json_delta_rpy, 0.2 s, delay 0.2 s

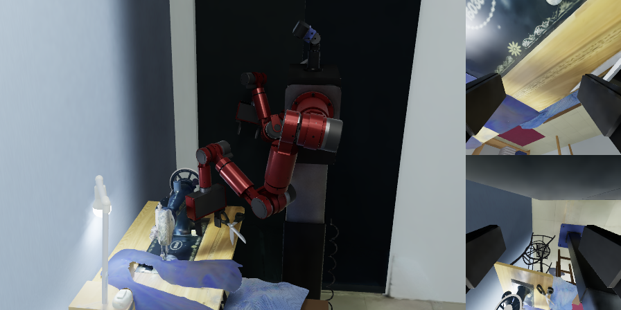R 287 -430 214, 22 -1 -97, -97 -4 -22, 78. L 349 278 75, -5 1 -100, -63 -78 3, 78. Camera 42 1831 932, 13 -93 -34, -99 -14 0

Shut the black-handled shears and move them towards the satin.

{"left": {"position": {"x": -17.1, "y": -57.9, "z": -3.5}, "rotation": {"roll": -1.7, "pitch": -2.5, "yaw": -12.3}}}
